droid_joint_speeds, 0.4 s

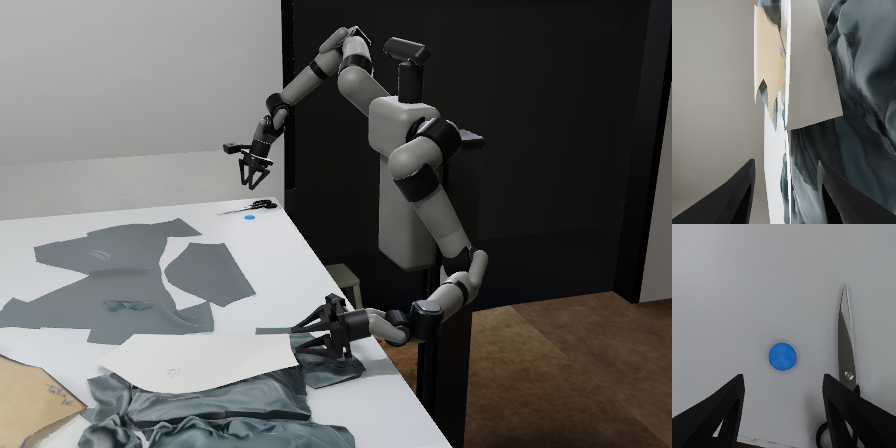R joints -45 113 -70 -107 70 20 -23, 299 -520 110, 37 5 -93, 14 -99 0, 50. L joints 26 21 48 -110 -48 -51 -21, 466 415 87, 97 -20 -17, -18 -2 -98, 41. Torso joints 695. Base. Camera 896 1673 806, -35 -87 -34, -93 37 0

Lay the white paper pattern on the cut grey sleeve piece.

[0.00, 0.00, 0.00, 0.00, 0.00, 0.00, 0.00, 0.44, -0.15, 0.00, -0.14, 0.11, -0.15, 0.06, 0.07, 0.54, 0.000, 0.000, 0.000, 0.000]
